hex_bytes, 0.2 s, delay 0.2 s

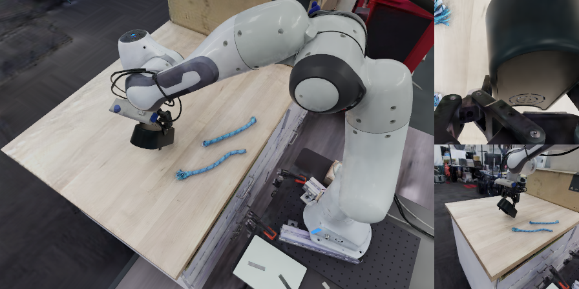R -217 735 575, -3 100 -7, -91 0 41, 84. Camera 841, 0 82 57, 100 0 0

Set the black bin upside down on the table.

81B7F48B680E4D87FB81C
